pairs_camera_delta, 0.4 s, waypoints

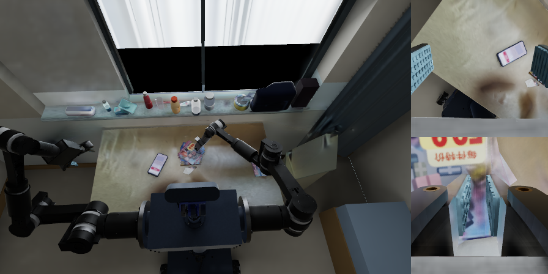R -48 76 1550, -21 30 93, 69 -63 36, 14. L -540 90 993, -1 19 98, 73 -67 14, 84. Camera 1413, 1 -49 -87

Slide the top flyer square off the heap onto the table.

R: position x=+0 y=+0 z=+0 rotation rx=-0.2 ry=+0.2 rz=-0.3 grip=-14 | L: position x=+0 y=+2 z=+1 rotation rx=-0.1 ry=+0.0 rz=+0.0
